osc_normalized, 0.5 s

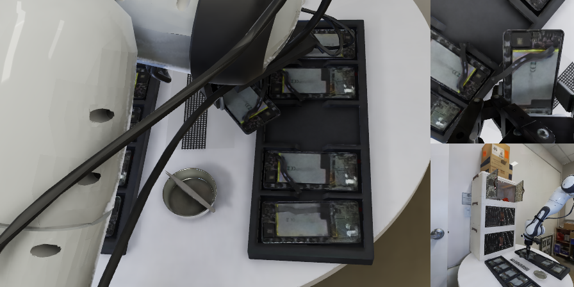R 612 -103 60, -1 3 -100, -60 80 3, 71. Camera 0 -207 864, 53 14 -83, 8 -99 -12

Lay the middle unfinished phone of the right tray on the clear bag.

[0.091, 0.274, -0.010, -0.003, -0.001, -0.549, -0.10]
